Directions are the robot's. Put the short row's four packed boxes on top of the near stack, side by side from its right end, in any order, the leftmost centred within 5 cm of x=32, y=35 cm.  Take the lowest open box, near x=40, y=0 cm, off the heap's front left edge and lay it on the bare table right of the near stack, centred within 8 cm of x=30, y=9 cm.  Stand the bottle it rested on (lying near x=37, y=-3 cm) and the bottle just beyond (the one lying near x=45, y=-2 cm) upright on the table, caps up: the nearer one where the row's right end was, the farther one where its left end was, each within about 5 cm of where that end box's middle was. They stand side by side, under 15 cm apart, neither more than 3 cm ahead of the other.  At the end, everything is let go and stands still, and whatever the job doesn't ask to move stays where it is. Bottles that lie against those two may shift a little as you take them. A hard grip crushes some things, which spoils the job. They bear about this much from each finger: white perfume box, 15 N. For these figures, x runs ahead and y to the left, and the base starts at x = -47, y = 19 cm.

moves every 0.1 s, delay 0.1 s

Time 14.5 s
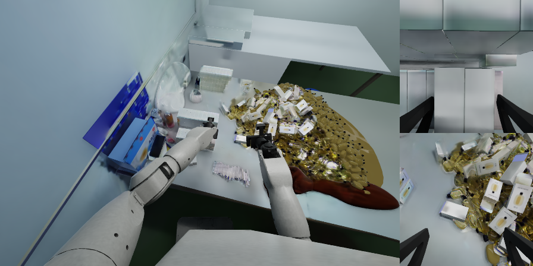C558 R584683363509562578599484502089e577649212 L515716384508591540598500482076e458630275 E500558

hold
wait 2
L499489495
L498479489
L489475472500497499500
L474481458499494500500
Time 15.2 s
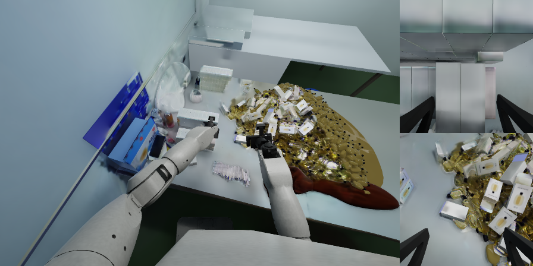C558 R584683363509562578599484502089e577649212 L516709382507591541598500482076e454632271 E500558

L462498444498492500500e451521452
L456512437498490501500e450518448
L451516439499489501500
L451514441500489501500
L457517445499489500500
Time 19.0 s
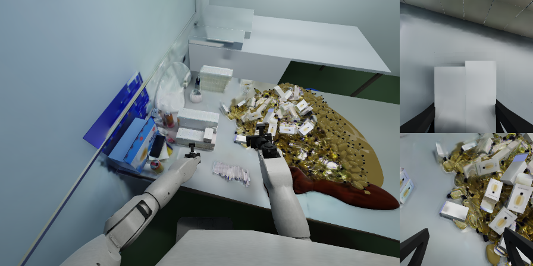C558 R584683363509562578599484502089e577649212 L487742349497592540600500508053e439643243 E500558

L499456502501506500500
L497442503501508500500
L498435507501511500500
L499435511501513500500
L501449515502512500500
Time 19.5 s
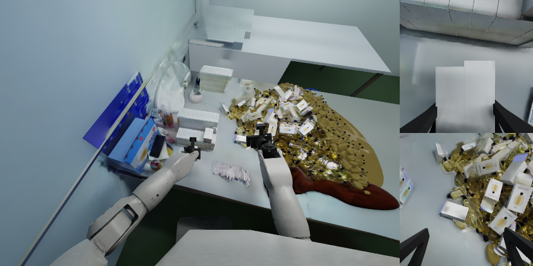C558 R584683363509562578599484502089e577649212 L489719349503592538600500493050e428641242 E500558

L501461518502510500500
L499480513502506501500e485488517
L499491506e490492511
L498497503
L497497503
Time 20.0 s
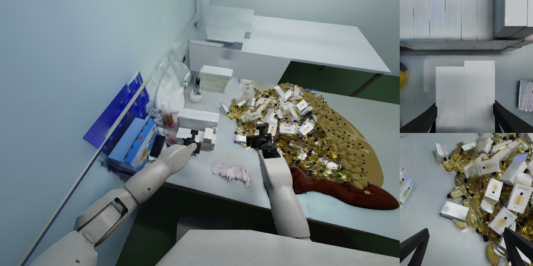C558 R584683363509562578599484502089e577649212 L489707353508592539598500481050e421637247 E500558

L499498502
L499498502
L500498501
hold
hold
hold
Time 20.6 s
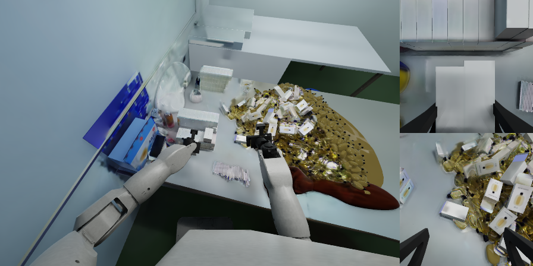C558 R584683363509562578599484502089e577649212 L489707353507592539598500481050e421636248 E500558

hold
L502500513
L505500524
L511498547
L517495563e526480558
L520493570e531474565
L518492575e537470567
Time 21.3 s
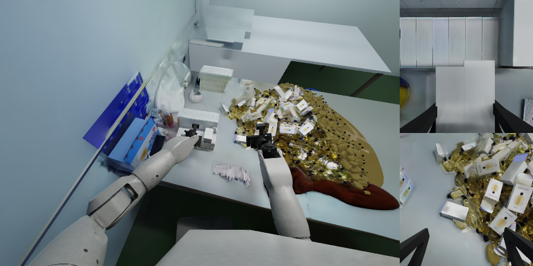C558 R584683363509562578599484502089e577649212 L491709368507592538598501481050e428633260 E500558

L512502561e537475554
L509511546e534480541
L506516525e524488524
L504519508
L503514500499500499520
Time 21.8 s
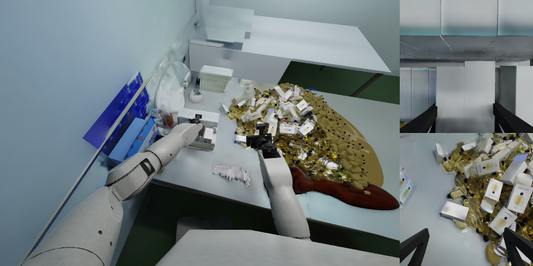C558 R584683363509562578599484502089e577649212 L495714387507592540598500482050e440625278 E500558

L501505499499500500520
L500498500500499495513
L499499499500499491500
L495500497501499484500
L491502494501498480500e471500490
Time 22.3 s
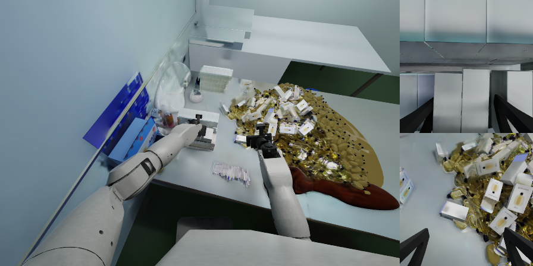C558 R584683363509562578599484502089e577649212 L498713389516590541598491482069e440625277 E500558

L488503493500498478500e471501488
L487502494500498478500
L491502495501498482500
L496504493500498485500
L507505492499499492521
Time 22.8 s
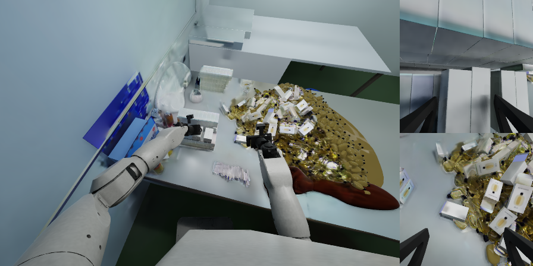C558 R584683363509562578599484502089e577649212 L496711388547576545588456483069e430626273 E500558

L515505492499500497521
L521503493499500500513
L526501493
L526501493
L526501492
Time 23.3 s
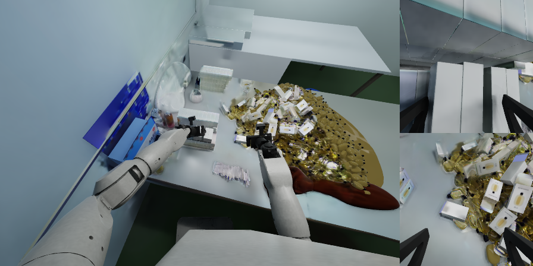C558 R584683363509562578599484502089e577649212 L501712386548575545587453485089e432628271 E500558

L517502493
L510502495
L506502495
L505502495
L505502496
L505502496
L505501497
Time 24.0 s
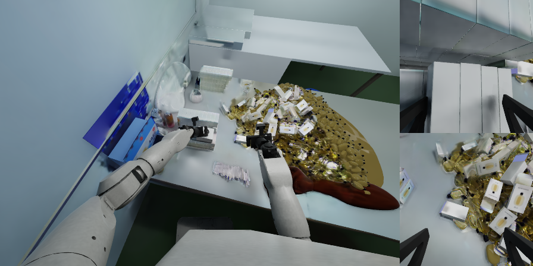C558 R584683363509562578599484502089e577649212 L505712385548575545587453485089e434629271 E500558

L504501497
L503501498
L502501498
hold
hold
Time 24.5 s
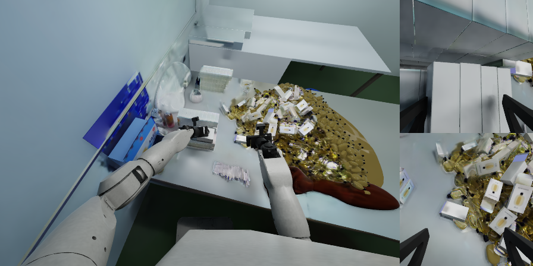C558 R584683363509562578599484502089e578649212 L506712385549575545587452485089e434629271 E500558

hold
R500504503497496499485 L490497501
R501508507495492498485 L480493503
R504515511491486495491 L472471500501500501500
R509513517489482493500 L465453497502500504500
R514513521488480491500 L451453495507500509500
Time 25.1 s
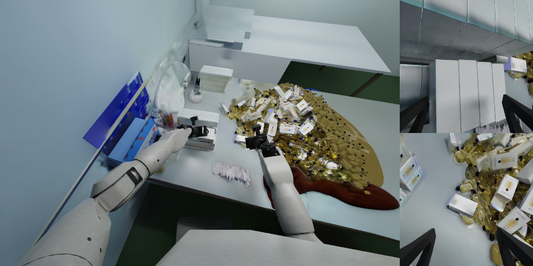C558 R581690363498570572597484518073e585648216 L504705383551574543586451483089e428628269 E500558

R515505516493488493500 L456477498507500509500
R513507516492487493500e536484531 L448485495509500512500
R507512516489482494500 L441486490510500516500
R505514509491487496500 L456485492508501512500
R518505516494489494500 L445484496510500514500
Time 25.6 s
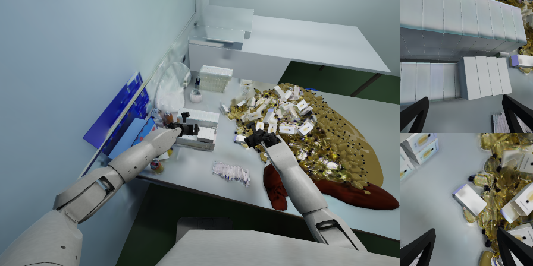C558 R581698368486582555585482549073e605641232 L486692378541575552591467475089e408623261 E500558

R513506520492484493500 L437481495513500517500
R507515519487479492500 L433474490515502519500
R514512523487479492500e514470558 L437482492511500516500
R514511526486477492500e506468562 L449488495508499512500
R513512525486477492500e497469562 L472492500504499507500
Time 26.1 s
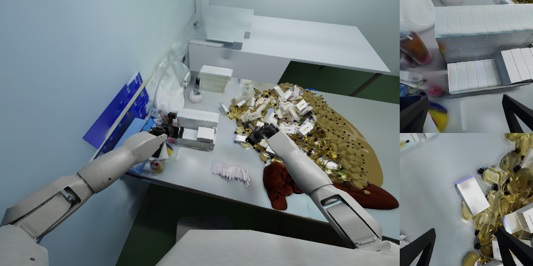C558 R583705373481591536567485573073e613632249 L461684375524572565595495469089e391614253 E500558

R511509521489482493500e494475551 L489495501502500503500
R510510520489482493500e487475551 L495497503
R509505518492487495500e486481540 L494498503
R503507519492486495500e476482542 L493497504
R499506514494490497500 L493497504
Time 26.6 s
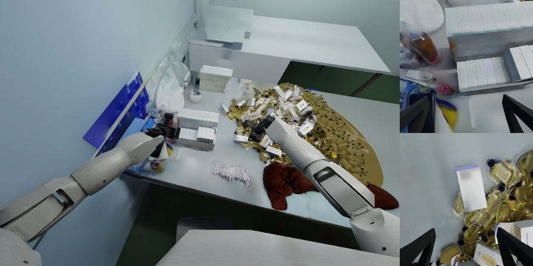C558 R589711379483597515544494590073e610622269 L458683374523572566595499469089e388613251 E500558

R496509515494489497500 L495498503
R496506512495491498500 L496498502
R499518506495494497500 L497498502
R495520508498496500500 L497499502
R496516503
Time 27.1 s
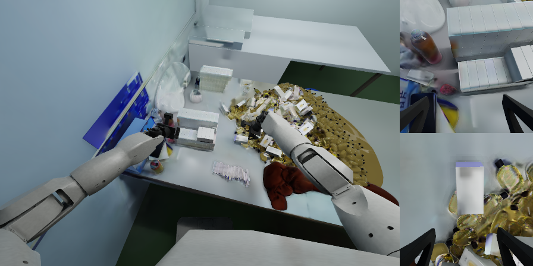C558 R590718383486599504530500596073e597617283 L457683374522572566595499469089e388612251 E500558

R493504502
R494498503
R501499502
hold
hold
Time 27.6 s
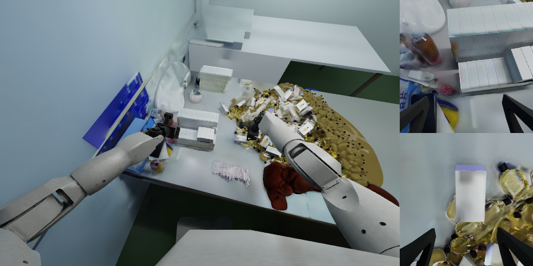C558 R588721384486599503528501596073e591615287 L457682374522572566595499469089e388612251 E500558

hold
R509500493500501500500 L509500498 B505501506
R518500486500502500500 L518500497500502500500 B509503512
R528500481500503500500 L525501495500503500500 B512506517
R535505476499504499500 L529500494500504499500 B515508518
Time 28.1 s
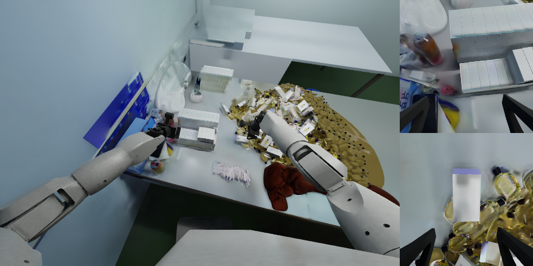C558 R589718385485599505528499596073e595616285 L459682374521571567595500469089e388613252 E500558

R531506475498503499500 L527500494499504499500 B515510518
R526503477499503500500 L525500494499503500500 B516510518
R525501479500503500500 L525500495500503500500 B516511519
R524501480500503500500 L527500494500504500500 B516510519
R527503478499503500500 L527501492500504500500 B516510519
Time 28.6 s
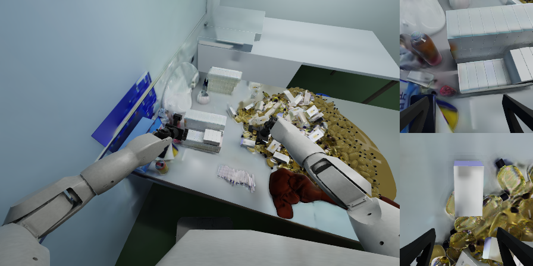C558 R603718376486599505532500595073e613619275 L472682372524571566594500465089e395615253 E500558

R527502477499504500500 L526500493500503500500 B516510519
R527502476500504500500 L526499493500503499500 B516510519
R527502477500503500500 L527500492499503499500 B516511519
R527503476500503499500 L526500492499503500500 B515511519
R525502477499503499500 L526500492500504500500 B516511519
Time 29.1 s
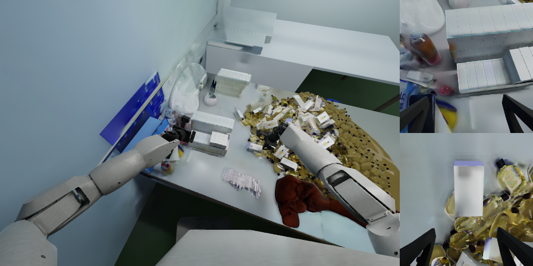C558 R613724365486599505537500593073e621625263 L481688368528571564592500461089e396623253 E500558

R524501477499503500500 L527500492500504500500 B516510518
R525501477500503500500 L525500492500503500500 B516510518
R525501477500503500500 L526499492499503499500 B516510518
R526502475500503499500 L527499491499504499500 B516510519
R525502475499504499500 L526500491500504500500 B516510519
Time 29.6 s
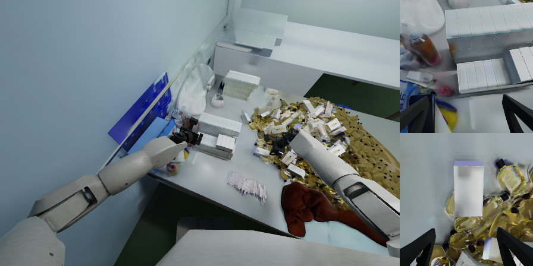C558 R625723356486599506541501591073e632623255 L494686364531571563590500457089e403624254 E500558

R523502475499503500500 L525500491500503500500 B516510519
R523502476500503500500 L525500490500503500500 B516511519
R524501475500503499500 L526499490500503499500 B516511519
R524502473499503499500 L525500489499504500500 B516511519
R523502474499503500500 L524500489499503500500 B516510519
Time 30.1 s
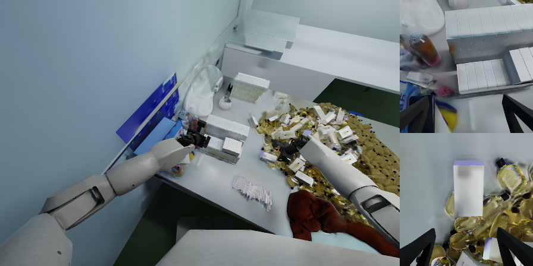C558 R638718344487599506546501589073e643616243 L508681360534571561587500451089e410622256 E500558

R523501475500503500500 L524500490500503500500 B516510518
R523501475500503499500 L525499489500503500500 B516510518
R523501473500503499500 L526501487499504500500 B516510518
R522502473499503500500 L525500488499504499500 B516510519
R521501473499503500500 L524499489500503499500 B516510519
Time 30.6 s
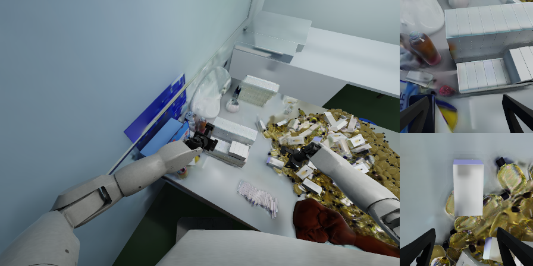C558 R647722330487599507552501585073e646616231 L517685355538572559584500446089e411627259 E500558

R521501474500503499500 L524499489500503500500 B516510519
R520500474500503499500 L525500487500504500500 B516510519
R521501472499503500500 L525500486500504500500 B516510519
R521502472499503500500 L523499488500503500500e513508498 B516510519
R521501472500503499500 L523499488499503500500 B516510518
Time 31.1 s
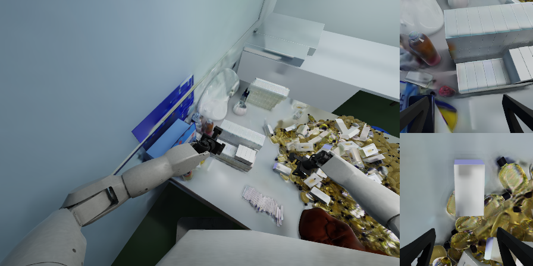C558 R654720318487599507556501583073e651610221 L526683348541571557581500442089e415627256 E500558

R519501472500503499500 L524500486499503499500 B516510518
R519501471 L524501485499503499500 B516510518
R519501471499502500500 L524501485500503500500 B516510519
R519501472499503500500e507491481 L523501485500504500500 B516510519
R519500473500503500500e506491481 L524501484499504500500 B516510519
